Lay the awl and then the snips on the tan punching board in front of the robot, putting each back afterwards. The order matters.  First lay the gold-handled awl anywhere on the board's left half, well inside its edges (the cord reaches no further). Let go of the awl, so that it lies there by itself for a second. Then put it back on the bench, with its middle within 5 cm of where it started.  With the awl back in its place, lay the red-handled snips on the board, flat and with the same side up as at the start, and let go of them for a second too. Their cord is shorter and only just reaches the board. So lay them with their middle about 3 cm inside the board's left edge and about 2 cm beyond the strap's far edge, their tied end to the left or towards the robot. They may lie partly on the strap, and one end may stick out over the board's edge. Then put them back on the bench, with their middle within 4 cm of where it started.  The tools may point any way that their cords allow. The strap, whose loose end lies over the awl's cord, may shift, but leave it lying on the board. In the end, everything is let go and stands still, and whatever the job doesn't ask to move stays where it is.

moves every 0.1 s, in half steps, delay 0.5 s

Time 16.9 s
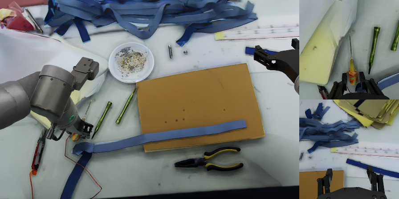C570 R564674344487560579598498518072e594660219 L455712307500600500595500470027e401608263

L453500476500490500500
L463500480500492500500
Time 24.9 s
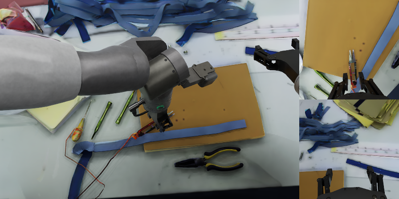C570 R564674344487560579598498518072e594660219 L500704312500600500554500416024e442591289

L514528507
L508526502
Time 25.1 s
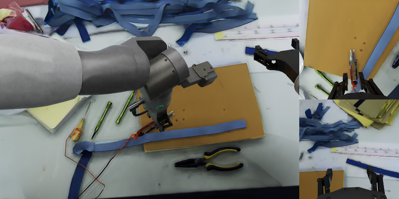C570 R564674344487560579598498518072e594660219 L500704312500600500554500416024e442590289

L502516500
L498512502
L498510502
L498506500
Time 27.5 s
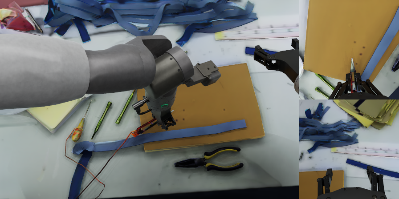C570 R564674344487560579598498518072e594660219 L502704313500600500554500416012e444591289

L427492481500480500490
L455496486500488500490
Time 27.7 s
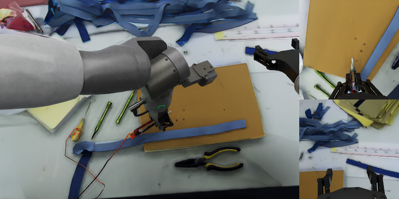C570 R564674344487560579598498518072e594660219 L500704312500600500556500417012e443590289

L455498486500488500490
L441496483500482500490e435508469
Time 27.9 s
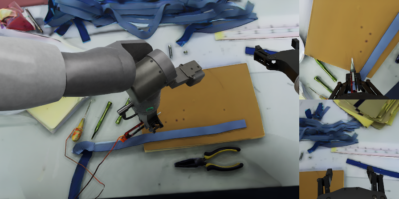C570 R564674344487560579598498518072e594660219 L495703311500600500560500420012e438589287

L425496482500478500490e424512460
L459500484498486498490
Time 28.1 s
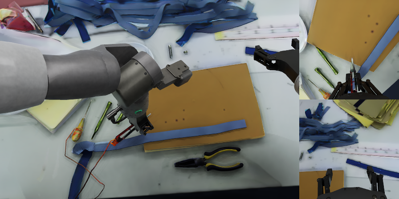C570 R564674344487560579598498518072e594660219 L488702309500600500566500425012e431587285

L457502484500486500490
L441502485500478500490
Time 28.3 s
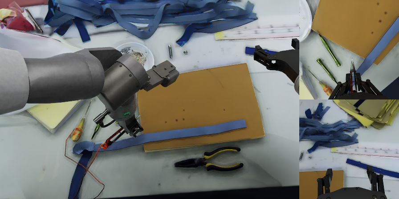C570 R564674344487560579598498518072e594660219 L483702307500600500569500428012e426586283

L429502485500474500490e436518451
L429504487500474500490e436524447
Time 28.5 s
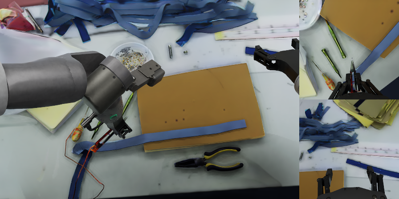C570 R564674344487560579598498518072e594660219 L478701307499600501573501431012e422586281

L431508483498472498490
L437508485498474500490
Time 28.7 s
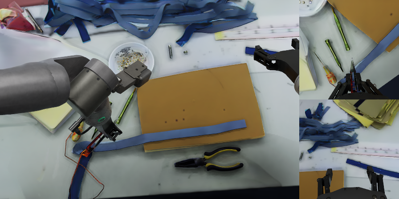C570 R564674344487560579598498518072e594660219 L472701305500600500576500436012e416587278

L435510487500472500490
L432510489500472500490e457524444
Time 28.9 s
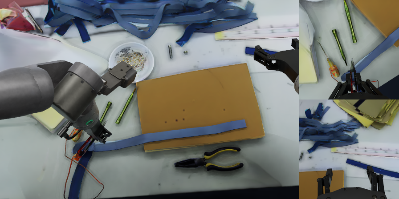C570 R564674344487560579598498518072e594660219 L465701303500600501582500443012e410587273

L434510489500474500490e460528446
L444518489498476500490
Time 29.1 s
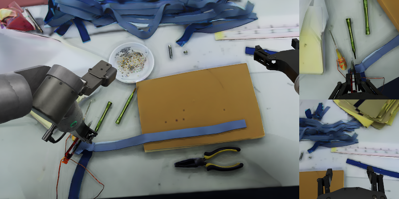C570 R564674344487560579598498518072e594660219 L457701302500600501587500451012e404589268

L450522494500478500490
L456522494500482500490
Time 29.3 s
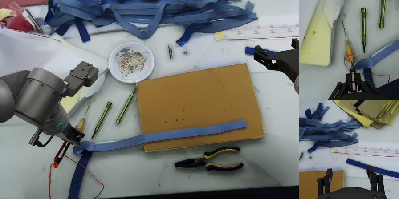C570 R564674344487560579598498518072e594660219 L452702301500600500591500458012e400590264

L466518492498486500490
L482522495500492500490
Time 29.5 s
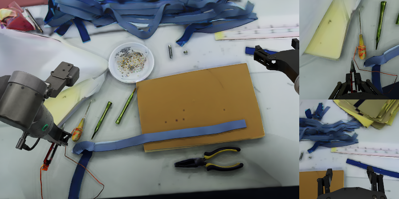C570 R564674344487560579598498518072e594660219 L444703300500600501595500469012e395592258

L492524498e498520498
L496524494e500522500
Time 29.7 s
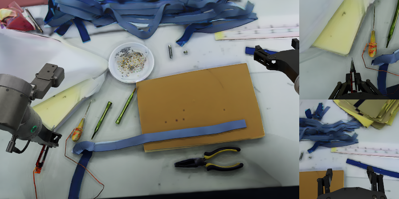C570 R564674344487560579598498518072e594660219 L439704299500600501597500476012e393593254

L498520496
L498518498
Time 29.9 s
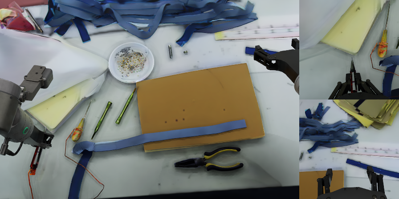C570 R564674344487560579598498518072e594660219 L436706299500600501598500481012e392594252

L498516500
L498512500
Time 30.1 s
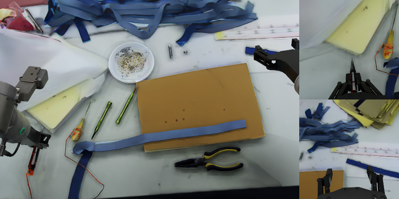C570 R564674344487560579598498518072e594660219 L434707299500600501599500484012e391595251

L500510498
L500506500498500502519
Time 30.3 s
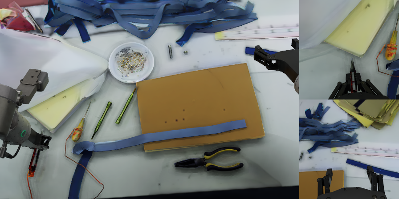C570 R564674344487560579598498518072e594660219 L433710298500600501599500484012e391597251

L500502498498500502519
L498500498500500500514
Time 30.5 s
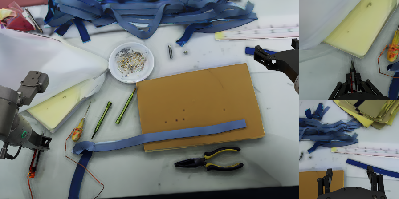C570 R564674344487560579598498518072e594660219 L433712298500600501599500484012e391597251

hold
hold
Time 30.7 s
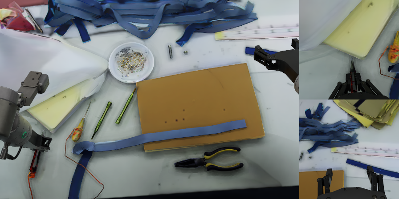C570 R564674344487560579598498518072e594660219 L433712298500600501599500484012e392598252

hold
L500488500
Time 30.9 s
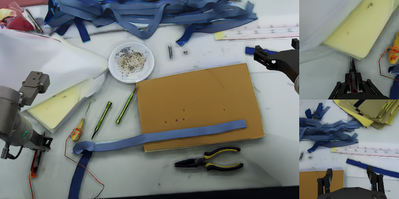C570 R564674344487560579598498518072e594660219 L433713298500600500599500484020e392598252

L500474500
L500454500
